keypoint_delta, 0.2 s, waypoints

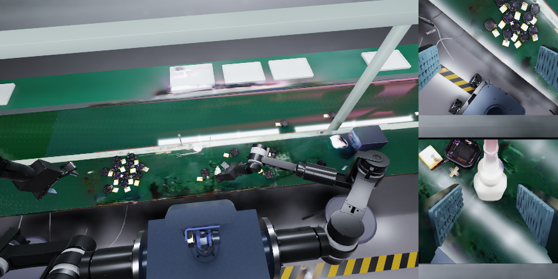R 28 1190 564, -36 86 35, 70 0 72, 53. L -549 843 367, -5 96 29, 71 -17 68, 84. Camera 1246, -2 84 54, 100 3 0

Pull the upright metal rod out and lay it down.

R503498495497500497507500507 L500500500
